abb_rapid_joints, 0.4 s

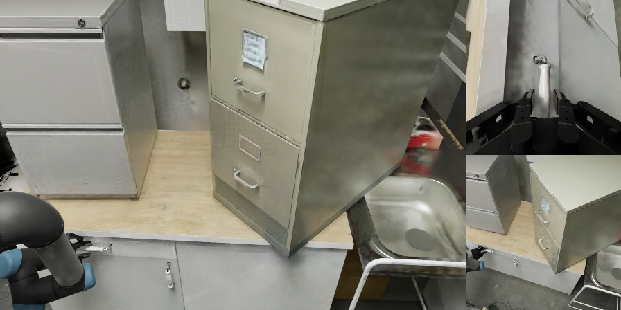R joints -154 -31 107 -202 -130 113, 596 258 -78, 68 -39 -62, -67 1 -74, 29. Camera -208 -288 976, 79 3 -61, 4 -100 0
MoveAbsJ [-154.3,-31.2,107.2,-201.8,-130.3,113.2], vmax, fine, tool0;
g_MoveTo 28.9;

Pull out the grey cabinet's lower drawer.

MoveAbsJ [-153.1,-36.6,112.3,-200.7,-131.0,114.5], vmax, fine, tool0;
g_MoveTo 29.0;
